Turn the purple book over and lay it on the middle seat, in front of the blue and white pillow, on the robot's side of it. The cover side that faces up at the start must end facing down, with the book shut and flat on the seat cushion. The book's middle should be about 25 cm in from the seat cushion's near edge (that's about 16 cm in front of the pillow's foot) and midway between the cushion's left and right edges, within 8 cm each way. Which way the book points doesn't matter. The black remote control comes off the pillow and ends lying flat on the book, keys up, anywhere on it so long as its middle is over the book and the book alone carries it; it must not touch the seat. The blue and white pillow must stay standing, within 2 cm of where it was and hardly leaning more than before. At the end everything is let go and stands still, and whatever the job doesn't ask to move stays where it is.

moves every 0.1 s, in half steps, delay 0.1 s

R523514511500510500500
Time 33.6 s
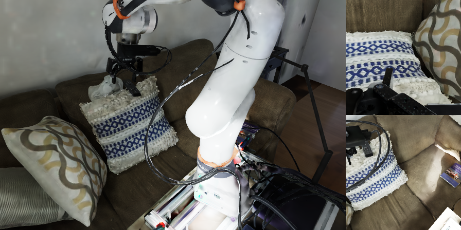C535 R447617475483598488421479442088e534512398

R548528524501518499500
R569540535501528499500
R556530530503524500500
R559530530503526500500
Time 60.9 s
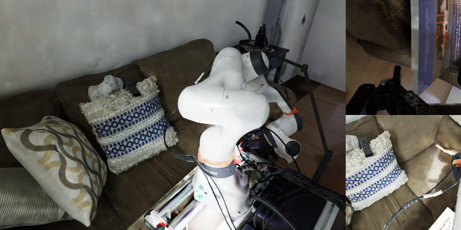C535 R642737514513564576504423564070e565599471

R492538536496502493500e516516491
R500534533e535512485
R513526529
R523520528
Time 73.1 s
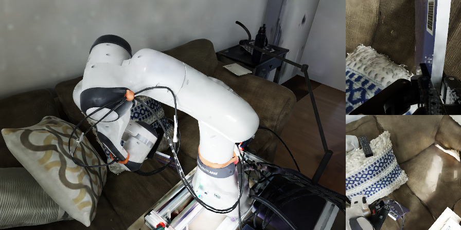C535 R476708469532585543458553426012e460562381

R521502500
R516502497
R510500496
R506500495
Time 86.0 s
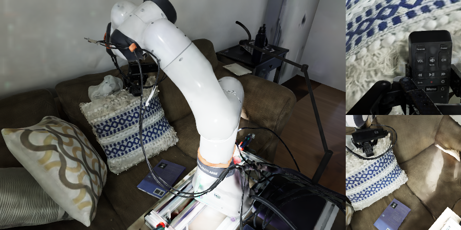C535 R447662539488599497413488453046e477548434

R496492493500500500460
R497486494500500500460
R497476494
R497466494
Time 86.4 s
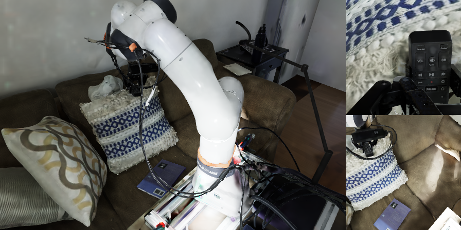C535 R446662538488599497413488453046e477548433

R501448489
R507434483
R511444482
R512460481496502496490
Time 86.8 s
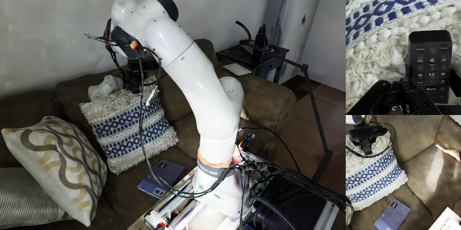C535 R445657539486599498413487452046e478546432

R512476481495502494490
R512488484493502493490
R512490486495502491490
R511490488496502493490
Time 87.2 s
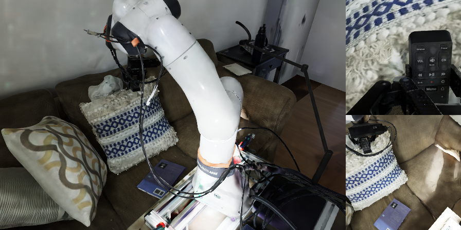C535 R446654538485599498413486452046e480543431

R506490492497502494490
R503492495
R502496496
hold
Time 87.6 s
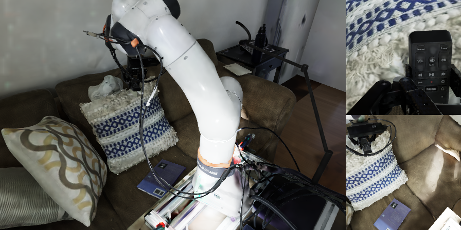C535 R447653537488599497413488453046e479543430

hold
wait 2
R514492477500496500490
R528486451500492500490
R542480427500490500490
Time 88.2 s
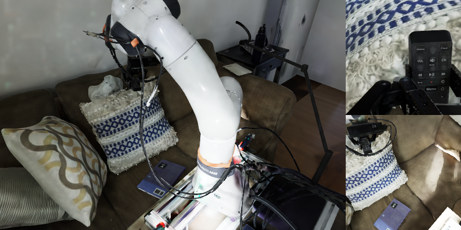C535 R448652535489599497412489453046e480542429

R530482438500490503490
R535486434501488504490
R539490433504484504490
R549494426505480503490
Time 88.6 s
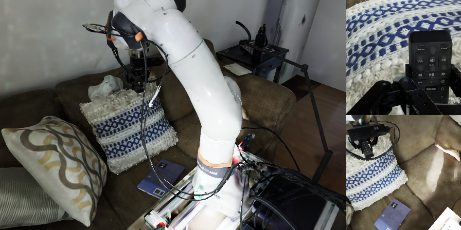C535 R453650525490599493414488450046e483535423

R536496444505484503490
R533504441507482505490
R536512441507478505490
R545520433508474503490
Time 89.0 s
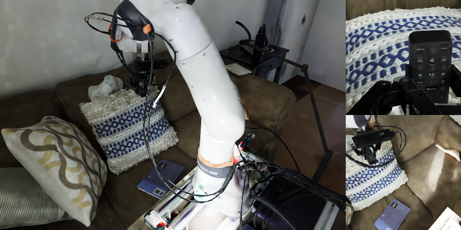C535 R459650515491599492418488444046e489529418

R534514451507478505490
R532518452507476505490
R535524452507472505490
R541532447507468505490
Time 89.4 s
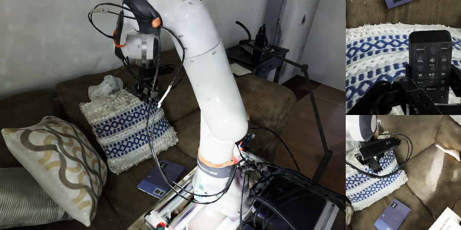C535 R465655505493599491424489436046e494525414

R530524462507476505490
R530526462508476503490
R532528461508472503490
R538536455508468503490
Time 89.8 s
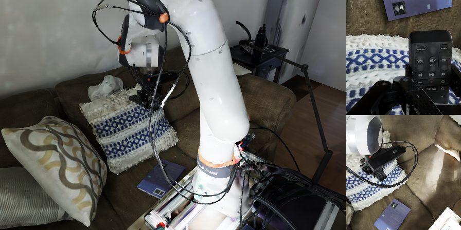C535 R471660497495599489432488427046e498522413

R529526469508476503490
R529530469508474503490
R529536469508472503490
R533546462508468503490
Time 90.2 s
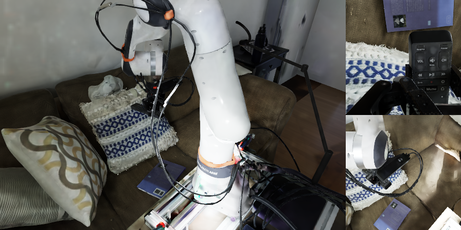C535 R477666489497599488442489420046e500521412

R524536476508476503490
R524542479507476505490
R525548483508474506490
R532560479508472506490
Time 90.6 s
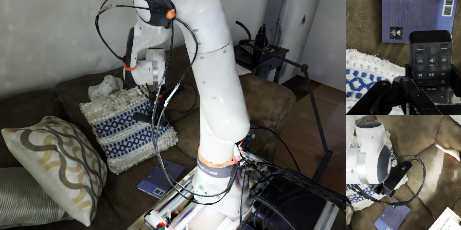C535 R481673480499599487453488412046e500521412

R530548492508480503490
R533558495510478499490
R533568497510476499490
R536582495509472498490
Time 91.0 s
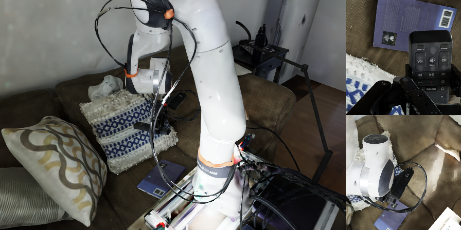C535 R484680474498599487465487407046e498523415

R535566503510480496490
R536574508509478495490
R532580509509476495490
R531592507510474496490
